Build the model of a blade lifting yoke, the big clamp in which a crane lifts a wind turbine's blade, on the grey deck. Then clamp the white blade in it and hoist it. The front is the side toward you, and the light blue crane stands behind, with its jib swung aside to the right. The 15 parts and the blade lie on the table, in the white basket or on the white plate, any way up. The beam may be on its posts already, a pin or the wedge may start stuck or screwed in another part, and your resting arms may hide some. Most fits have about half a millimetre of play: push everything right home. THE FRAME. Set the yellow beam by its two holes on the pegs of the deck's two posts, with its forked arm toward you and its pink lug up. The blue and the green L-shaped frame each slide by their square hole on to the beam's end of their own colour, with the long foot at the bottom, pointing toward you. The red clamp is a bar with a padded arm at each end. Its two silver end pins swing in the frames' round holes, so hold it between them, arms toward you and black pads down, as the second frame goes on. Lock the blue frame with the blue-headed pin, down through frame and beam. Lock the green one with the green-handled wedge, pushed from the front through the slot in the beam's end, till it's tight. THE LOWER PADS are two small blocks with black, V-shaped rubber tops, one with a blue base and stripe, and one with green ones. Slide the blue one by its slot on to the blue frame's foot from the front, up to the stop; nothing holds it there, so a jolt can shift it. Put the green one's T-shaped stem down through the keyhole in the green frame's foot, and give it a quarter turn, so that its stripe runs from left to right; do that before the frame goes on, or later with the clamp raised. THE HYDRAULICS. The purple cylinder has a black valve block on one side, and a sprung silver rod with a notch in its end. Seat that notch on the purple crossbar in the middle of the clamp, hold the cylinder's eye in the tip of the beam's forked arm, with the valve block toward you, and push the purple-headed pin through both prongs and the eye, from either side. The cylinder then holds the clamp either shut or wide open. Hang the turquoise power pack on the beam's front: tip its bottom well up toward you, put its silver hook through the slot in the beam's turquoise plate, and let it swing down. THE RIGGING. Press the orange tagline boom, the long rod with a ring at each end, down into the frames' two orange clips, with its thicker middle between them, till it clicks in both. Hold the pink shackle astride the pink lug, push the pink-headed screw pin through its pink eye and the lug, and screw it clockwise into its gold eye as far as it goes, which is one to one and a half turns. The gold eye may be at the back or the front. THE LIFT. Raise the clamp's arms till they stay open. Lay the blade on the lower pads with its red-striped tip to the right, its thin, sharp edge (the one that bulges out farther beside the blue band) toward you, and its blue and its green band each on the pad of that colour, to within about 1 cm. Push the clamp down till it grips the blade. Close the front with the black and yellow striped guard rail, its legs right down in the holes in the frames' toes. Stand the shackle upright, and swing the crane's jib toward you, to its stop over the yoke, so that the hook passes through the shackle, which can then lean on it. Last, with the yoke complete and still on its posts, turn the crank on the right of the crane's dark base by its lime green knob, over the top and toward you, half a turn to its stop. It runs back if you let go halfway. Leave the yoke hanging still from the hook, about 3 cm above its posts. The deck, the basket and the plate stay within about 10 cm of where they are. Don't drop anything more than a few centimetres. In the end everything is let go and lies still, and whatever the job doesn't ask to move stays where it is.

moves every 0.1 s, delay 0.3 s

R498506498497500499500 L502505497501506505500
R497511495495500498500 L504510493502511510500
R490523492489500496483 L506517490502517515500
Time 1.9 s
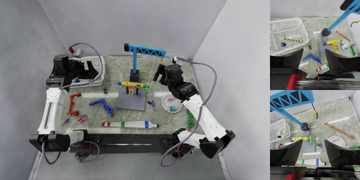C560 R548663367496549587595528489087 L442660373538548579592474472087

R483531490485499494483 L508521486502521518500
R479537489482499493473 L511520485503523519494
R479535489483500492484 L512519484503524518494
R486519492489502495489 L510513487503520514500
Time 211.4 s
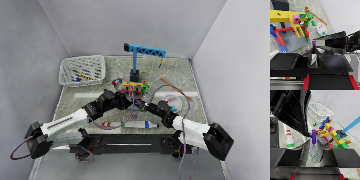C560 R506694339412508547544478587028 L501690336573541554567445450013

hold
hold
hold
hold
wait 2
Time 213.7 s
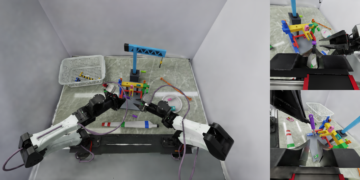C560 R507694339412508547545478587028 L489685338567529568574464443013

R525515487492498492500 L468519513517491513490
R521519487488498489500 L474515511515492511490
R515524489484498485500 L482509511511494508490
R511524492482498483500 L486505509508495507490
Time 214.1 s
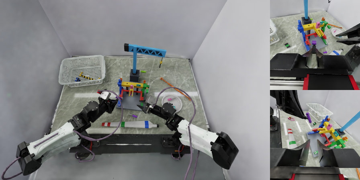C560 R513693336412507547545478587028 L476693339557524578582485445013

R503521495483498483506 L491500508506496504490
R497521497484498483506 L494497506505497503490
R492531496484498482507 L496497505503498502490
R489538495483498481500 L497498505502498502490
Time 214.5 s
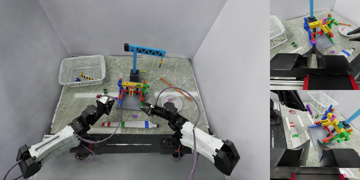C560 R517698333413522545542484589029 L471697341552521583585496447013

R488539493485498482500 L497498504502498501490
R490532495487499484500 L497498504502498501490
R491518498492500489500 L498498504
R493513499493501491500 L498500503
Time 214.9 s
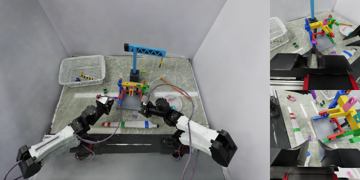C560 R514710331419546536537494593036 L471697341552520583585497448013

R494510499494501493500 L499501502
R494509499493501493500
R495507499494501494500
R495503499495501495500
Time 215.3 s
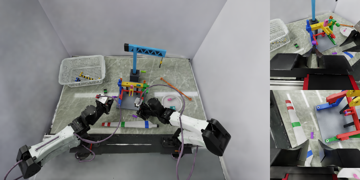C560 R512720329426561529535498594036 L470696342550518585586499449013

R496501499495501496500
R497501499495501496500
R497502499495501496500
R498500499496501497500
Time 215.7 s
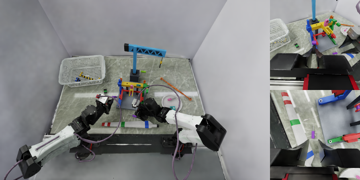C560 R512725328430567525534500594036 L470696342550519585586499449013

R497499499496501497500
R497498499497501497500
R496496500497501498500
R497495500
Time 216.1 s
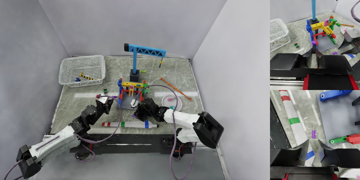C560 R512728327433571523534502594036 L470696342550519585586499449013

R498494501
R498493502
R497493502
R497494502
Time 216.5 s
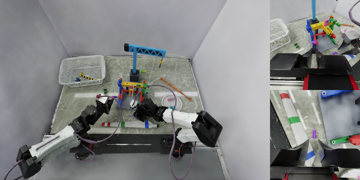C560 R511728327435573522534502594036 L470696342550519585586499449013

R499497500
hold
R502501499
hold
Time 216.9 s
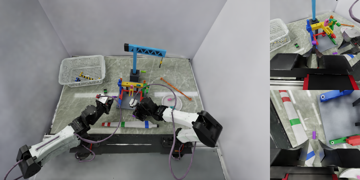C560 R510726328434572522534503594036 L470696342550519585586499449013

hold
hold
hold
R497501503502500500500
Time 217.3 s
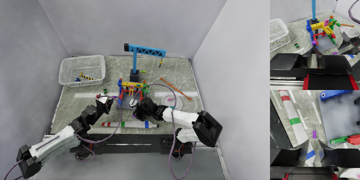C560 R511727327435573521535504594036 L470696342550519585586499449013

R495503504
R493507505503499500500
R490508505504499500500
R487508505504498501500
R487508505504498502500
R489505505504499502500
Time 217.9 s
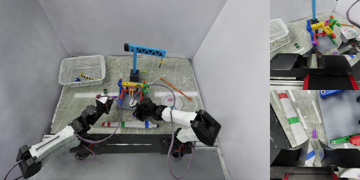C560 R511729327437575521536504593036 L470696342550519585586499449013

R490504505504499502500
R491503504503499502500
R492505503502499502500
R493504503502499502500
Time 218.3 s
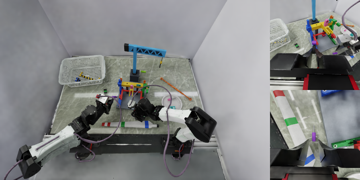C560 R509733328438575521535502594036 L470696342550519585586499449013

R493503502502499502500
R493503502502499502500
R494503501502499502500
R495502500
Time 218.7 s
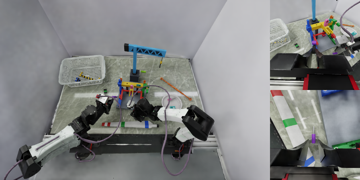C560 R508734329438575522535502594036 L470696342550519585586499449013

R496500500
R497500499
R498501499
R498501499
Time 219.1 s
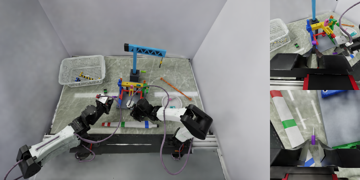C560 R507735329437575522535502594036 L470696342550519585586499449013

hold
R501502499
R502503498
R503504498
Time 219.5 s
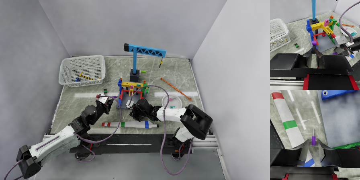C560 R506735329436574522534501594036 L470696342550519585586499449013

R504504498
R503503498
R502502499
hold
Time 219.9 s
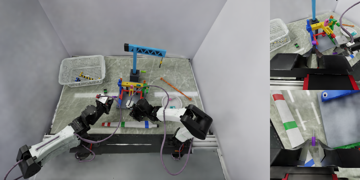C560 R506735329436573523534501594036 L470696342550519585586499449013

R501500500500500500464
R500500500500500500464
R500500500500500500477
R500500500500500500487
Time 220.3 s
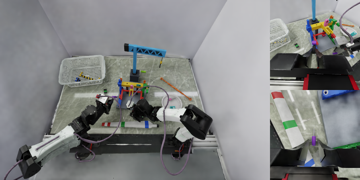C560 R506735329436574522534501594030 L470696342550519585586499449013

R500500500500500500487
R500500500500500500487
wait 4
R503498498499500498490 L497502499498498501490
R506496496498500497490 L495504497496495501490
R511486491496499495490 L492502495494491501490
R516477486495498494490 L490498493493487501490
R521469482493495494490 L494491490494484499490
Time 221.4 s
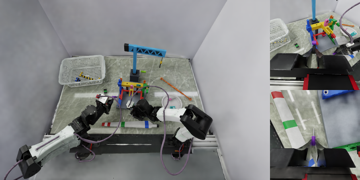C560 R506735329436574522534501594014 L470697342549519585587499450013

R521462481492492495490 L496485490495481497490
R522458485489488496490 L504488489496480496490
R524456489485486496490 L508492489497478496490
R520467492487488496490 L504494494499481496490
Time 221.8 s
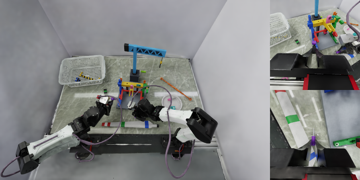C560 R511731325440578519533503594014 L470697339543525587590497456013

R519468497487488499490 L508497497501482496490
R518469500487488501490 L513497498502484496490
R518465508487490503490 L520496497503486496490
R514464515488491506490 L530498498504488496490
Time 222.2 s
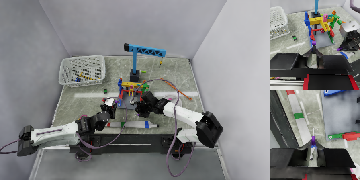C560 R515719326441580508527510596014 L476698334533530590594495466013

R513465514488491507490 L530500502505488496490
R511470511489492507490 L527496505506489494490
R510469514490493509490 L530494508508489493490
R507469514490494510490 L530493510508490493490
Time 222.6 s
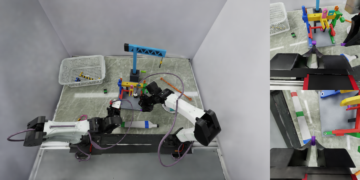C560 R520711333440580499523518596014 L483703333524531592597500475013

R505473510491495509490 L525492509508491494490
R502476509492495509490 L520491510508492495490
R500478505493495509490 L516488510508493495490
R499478507494496509490 L515489511508493496490
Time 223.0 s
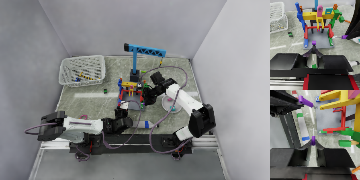C560 R524704342436576493520526595014 L492707335517528594598501482013

R499481503495497508490 L510489508507494497490
R497484501495498507490 L506486509506495498490
R495486500495498507490 L504483510505496499490
R494486504495498507490 L504483511505496499490
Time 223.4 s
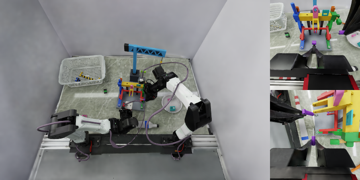C560 R524701347433573489517530594014 L498709337514524596599499486013

R495487505496499507490 L503485512504496500490
R496487502496499506490 L501488510504496501490
R496487501497499506490 L499488509503497501490
R495487502497499506490 L499487510503497501490
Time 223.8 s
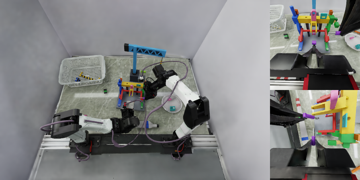C560 R523700349431572487516532593014 L500707339513522597599498487013

R494488503497499506490 L499486510502497501490
R495489501497499506490 L499488507502497501490
R497488500497499505490 L501489505
R497487499498499505490 L500491503
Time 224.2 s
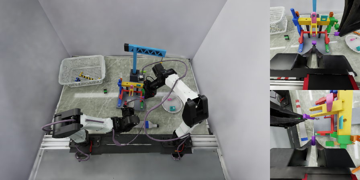C560 R523700350431571487516533593014 L500707341512520597599499488013

R497487498498499505490 L500492503
R498488497497499505490 L500492502
R498488497497499505490 L500492502
R499489498498499505490 L499493502
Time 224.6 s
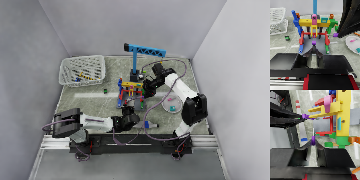C560 R522700351430571487516533593014 L500706342511520597599498489013

R499493497498499503490 L497497502
R500497497 L495499501
R500499498 L495500501
L497500500
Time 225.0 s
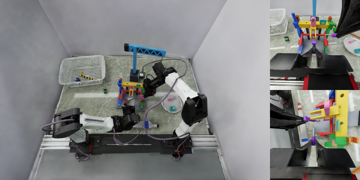C560 R522697352428568486514534593014 L501704342511519598599497489013

hold
hold
hold
hold
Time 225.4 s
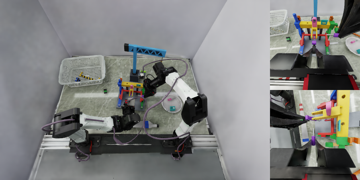C560 R522697351427567484513536592014 L500704342509519598600500490013

hold
L501498502500501498490
L502496505500502497490
L502495508499502497490
L503494509499502496490
L505495505499503496490
L507493504499504496490
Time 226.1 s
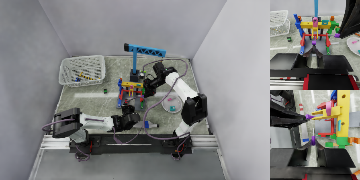C560 R522697351427567484513536592014 L499704343508519598600501492013

L508491505500504495490
L508490507500504495490
L508488508500503494490
L508488507501502493490
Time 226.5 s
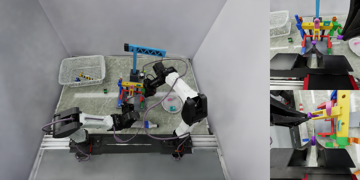C560 R522697351427567484513536592014 L498704345507520598600502492013

L508487505501502493490
L508487505501502492490
L508487505501502492490
L509487505501501492490
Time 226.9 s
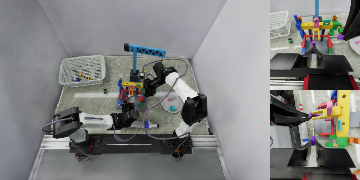C560 R522697351427567484513536592014 L498704346508521597599504491013

L509487505501501491490
L509487505501501491490
L508487505501501491490
L507490501501501493490
L506492498501501494490
L506493498501501494490
L506494495501501495490
L505496493500501496490
L505496492500501496490
L506495492500501494490
L508494492501501493490
L508494492501501493490
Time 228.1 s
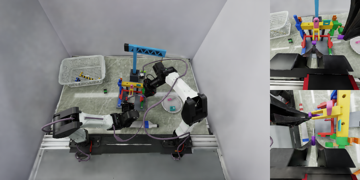C560 R522697351427567484513536592014 L498704346508521597599505490013

L507495493501501494490
L505495494501501495490
L504496495501501496490
L504496495501501496490
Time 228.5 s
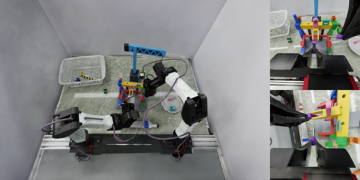C560 R522697351427567485513536592014 L499704345509521597599502490013

L504497495501501496490
L503498495501501497490
L502499497
hold
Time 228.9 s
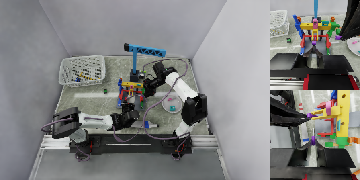C560 R522697351427567485513536592014 L499703345510520597599501490013

L498503499
L498503499
L498503499
L498503499
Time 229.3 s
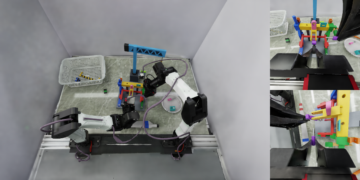C560 R522697351427567485513536592014 L500702344511519598599498489013

L498503499
L498503499
L498503500
L499502500
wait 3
